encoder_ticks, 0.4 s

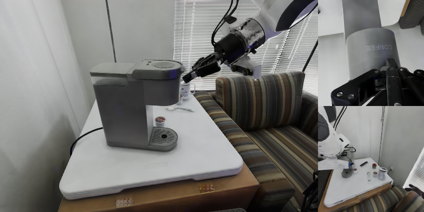R joints 17 14 -20 -131 94 129 -126, 594 115 268, 44 71 -55, -78 60 15, 0. Camera 323 472 432, 64 -57 -51, -67 -74 -1
2246,2204,1819,553,3122,3517,609,0

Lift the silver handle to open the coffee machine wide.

2246,2186,1821,554,3105,3521,632,0
